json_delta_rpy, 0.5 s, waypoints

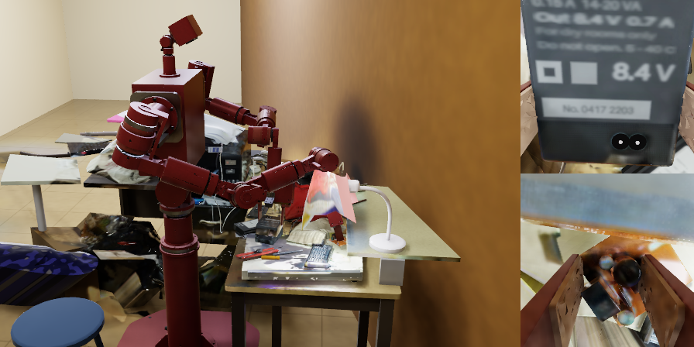R 569 -116 77, 28 3 -96, 11 -99 0, 32. L 341 -82 103, -3 -21 -98, -99 16 0, 69. Camera 476 -1777 890, -9 93 -34, 99 10 0

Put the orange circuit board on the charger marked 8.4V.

{"right": {"position": {"x": 1.7, "y": 5.9, "z": 15.7}, "rotation": {"roll": 5.6, "pitch": 3.1, "yaw": -6.3}, "grip": 0.00}, "left": {"position": {"x": -0.1, "y": 1.9, "z": 10.6}, "grip": 1.00}}
